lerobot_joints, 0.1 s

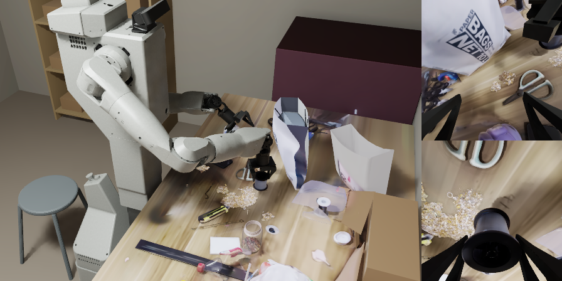R joints -61 -16 90 72 17 -28 72, 574 73 91, 0 0 -100, 86 51 0, 68. L joints -24 10 1 -128 -33 47 26, 452 257 193, 79 3 -62, -30 -85 -43, 90. Camera 884 -1454 1347, -28 78 -56, 94 34 0
{"right_j1.pos": -61.2, "right_j2.pos": -15.7, "right_j3.pos": 90.0, "right_j4.pos": 72.4, "right_j5.pos": 16.8, "right_j6.pos": -28.2, "right_j7.pos": 72.5, "right_grip.pos": 75, "left_j1.pos": -24.3, "left_j2.pos": 10.1, "left_j3.pos": 1.0, "left_j4.pos": -128.3, "left_j5.pos": -32.7, "left_j6.pos": 46.9, "left_j7.pos": 26.4, "left_grip.pos": 100}

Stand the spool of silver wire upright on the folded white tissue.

{"right_j1.pos": -61.2, "right_j2.pos": -20.9, "right_j3.pos": 91.5, "right_j4.pos": 79.2, "right_j5.pos": 17.9, "right_j6.pos": -26.0, "right_j7.pos": 72.4, "right_grip.pos": 63, "left_j1.pos": -24.7, "left_j2.pos": 10.0, "left_j3.pos": 1.1, "left_j4.pos": -128.4, "left_j5.pos": -32.7, "left_j6.pos": 46.7, "left_j7.pos": 26.2, "left_grip.pos": 99}
